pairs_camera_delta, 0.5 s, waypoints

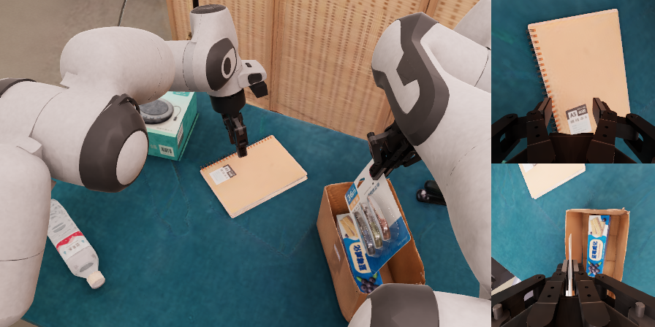R 229 10 878, -31 62 72, 93 6 35, 4. L -18 -45 1199, 16 77 62, 31 56 -77, 50. Camera 1001, 0 -60 -80

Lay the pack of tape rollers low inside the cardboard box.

R: grip=-4 | L: position x=+9 y=-3 z=+25 rotation rx=-3.1 ry=-5.6 rz=-2.5 grip=+1
